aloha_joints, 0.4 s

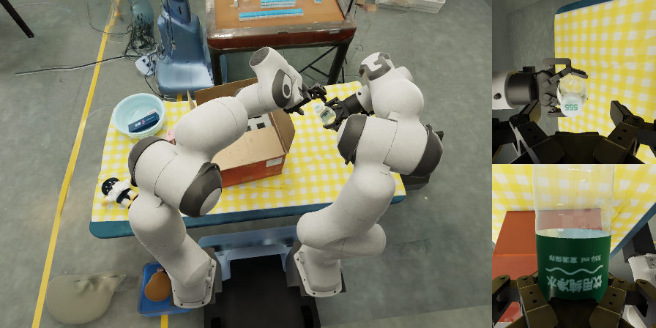R joints -14 10 -15 -118 42 92 -4, 480 -322 262, -6 77 -64, -100 -8 0, 45. L joints -47 5 6 -111 -43 137 119, 463 -250 380, 3 -63 -77, -2 77 -64, 84. Camera -194 36 1192, 48 -2 -88, -8 -100 -1
[-0.817, 0.085, 0.105, -1.933, -0.749, 2.384, 2.074, 0.99, -0.245, 0.172, -0.256, -2.051, 0.740, 1.609, -0.069, 0.53]

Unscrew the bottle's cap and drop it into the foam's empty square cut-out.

[-0.827, 0.147, 0.097, -1.887, -0.769, 2.425, 2.083, 0.80, -0.245, 0.172, -0.256, -2.052, 0.740, 1.609, -0.069, 0.06]
